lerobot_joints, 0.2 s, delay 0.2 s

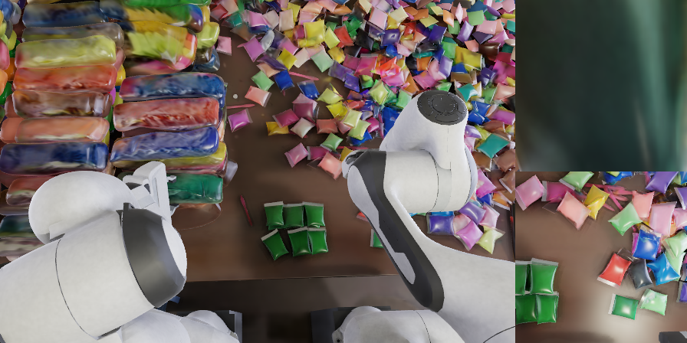R joints 0 -39 0 -159 -1 119 44, 326 -216 309, -1 -1 -100, 2 -100 1, 78. L joints -17 2 39 -161 -103 137 84, 368 287 114, 59 -46 -67, 75 -1 66, 59. Camera 47 54 1066, 37 1 -93, -2 -100 -2
{"right_j1.pos": 0.1, "right_j2.pos": -39.0, "right_j3.pos": 0.1, "right_j4.pos": -158.9, "right_j5.pos": -0.7, "right_j6.pos": 119.4, "right_j7.pos": 44.5, "right_grip.pos": 100, "left_j1.pos": -17.2, "left_j2.pos": 1.7, "left_j3.pos": 39.0, "left_j4.pos": -160.8, "left_j5.pos": -103.2, "left_j6.pos": 137.5, "left_j7.pos": 83.7, "left_grip.pos": 76}

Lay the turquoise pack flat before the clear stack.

{"right_j1.pos": 0.1, "right_j2.pos": -39.0, "right_j3.pos": 0.1, "right_j4.pos": -158.9, "right_j5.pos": -0.7, "right_j6.pos": 119.4, "right_j7.pos": 44.5, "right_grip.pos": 100, "left_j1.pos": -14.2, "left_j2.pos": -13.5, "left_j3.pos": 36.9, "left_j4.pos": -166.2, "left_j5.pos": -70.4, "left_j6.pos": 147.6, "left_j7.pos": 57.1, "left_grip.pos": 24}
